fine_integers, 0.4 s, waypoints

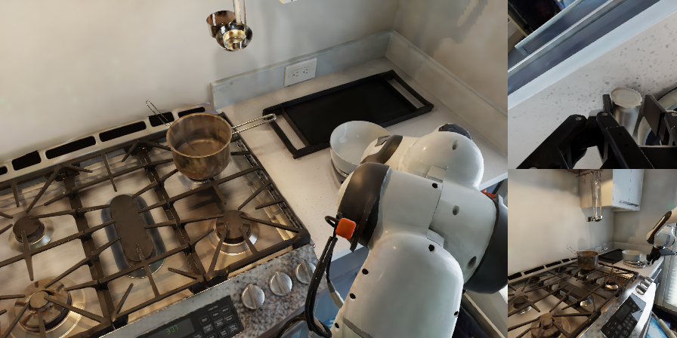R 679 -350 29, 32 -3 -95, 15 99 1, 38. Camera -48 67 955, 67 -1 -74, -2 -100 0
67929,-35033,2947,2110,28087,-156,3767

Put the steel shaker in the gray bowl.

68606,-35276,2546,2199,27870,-409,3
